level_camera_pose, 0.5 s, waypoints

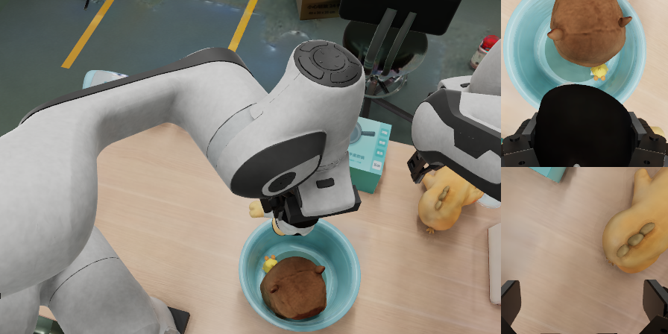R 358 729 419, 0 100 0, 98 0 18, 85. L 77 646 308, 0 100 0, -98 0 -21, 54. Camera 968, 0 86 51, 100 0 0
R589682355500600500598500518085 L519661327500600500402500479054

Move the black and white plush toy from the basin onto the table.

L486663363506600494406504465014
